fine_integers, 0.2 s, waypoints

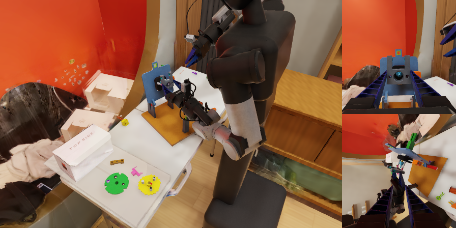R 315 -101 300, 34 80 -49, 0 -53 -85, 35. L 353 17 241, 90 -33 28, -34 -94 -1, 64. Camera -172 843 942, 38 -62 -68, -85 -53 0
31536,-10072,30048,-20994,2018,-3678,3539,35341,1739,24101,17137,-3205,22798,6382

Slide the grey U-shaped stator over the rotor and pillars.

31537,-10070,30049,-20995,2019,-3677,3605,35728,1372,24017,17106,-3268,22835,2314
